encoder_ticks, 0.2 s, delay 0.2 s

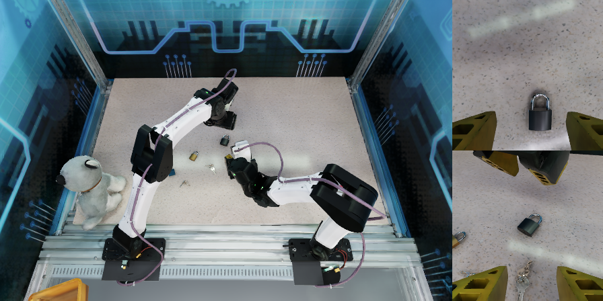R joints 55 93 36 26 35 19, 304 -31 96, 87 26 -43, 28 -96 -1, 34. L joints -34 131 118 -54 -6 -18, 452 17 94, 37 -12 -92, -28 -96 1, 52. Camera -177 -7 949, 51 1 -86, 0 -100 -1
2673,3104,2454,2345,2442,2270,34,1662,3536,3385,1430,1982,1846,52

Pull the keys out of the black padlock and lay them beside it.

2588,3012,2469,2194,2461,2289,34,1770,3540,3473,1301,1989,1853,52
